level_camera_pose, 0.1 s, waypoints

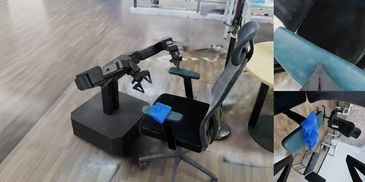R 61 861 1305, 62 48 -63, 43 -87 -24, 99. L 334 979 1741, 27 76 -59, -96 23 -13, 0. Base. Camera 1208, 0 56 83, 100 0 0
R515715576562548437543413476099 L583745685527576441404523487000 B500500500

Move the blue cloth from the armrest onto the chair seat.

R517719579562548437543413476100 L582752686523581446403521490000
